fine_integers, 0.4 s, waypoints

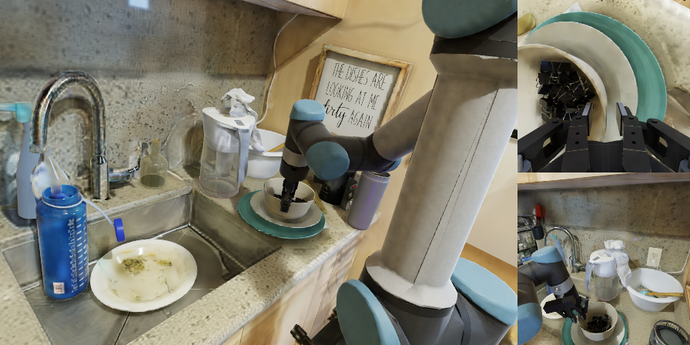R 446 -136 248, 13 -22 -97, -49 84 -26, 28. Camera 36 528 666, 57 -72 -41, -72 -67 18
44579,-13626,24781,-7947,29423,-3832,2829

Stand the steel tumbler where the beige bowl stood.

41856,-14695,31955,-10218,29221,-2906,2748
